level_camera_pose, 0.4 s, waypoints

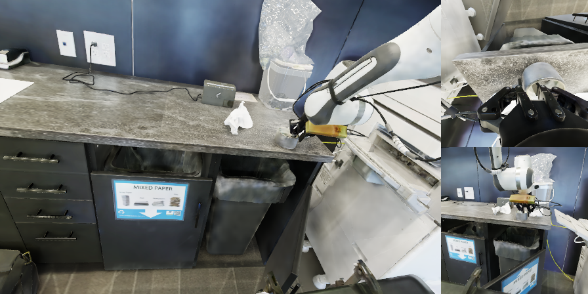R 386 396 780, -2 92 39, -100 0 -3, 29. Camera 433, 10 53 84, 98 -19 0
R597599445498592539400500497029

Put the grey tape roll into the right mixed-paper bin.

R597597447500592539400501497000
